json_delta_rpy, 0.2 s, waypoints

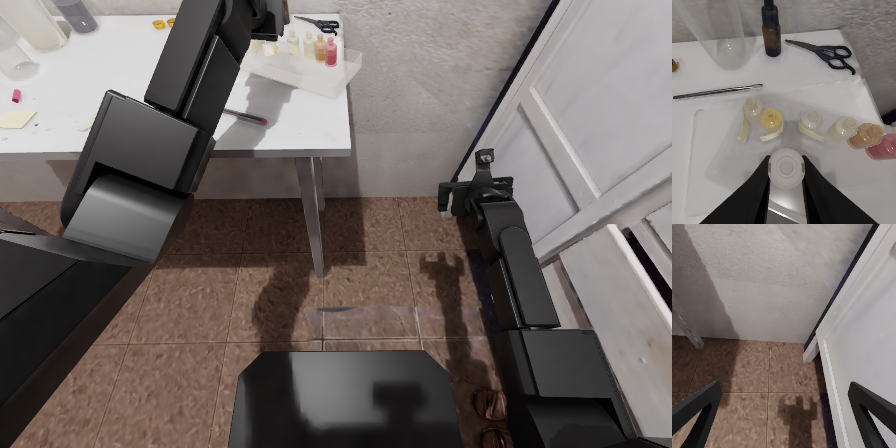R 614 -281 -178, 85 -10 -51, -2 -99 16, 99. L 778 145 73, 75 -8 -66, -11 -99 0, 24. Base. Camera 217 22 321, 51 0 -86, -1 -100 0

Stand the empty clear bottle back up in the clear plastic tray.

{"right": {"position": {"x": -0.1, "y": 0.0, "z": -0.2}, "rotation": {"roll": 0.0, "pitch": 0.1, "yaw": 0.0}}, "left": {"position": {"x": 1.4, "y": -6.0, "z": -0.9}, "rotation": {"roll": 0.0, "pitch": 0.1, "yaw": -0.1}, "grip": 0.10}}
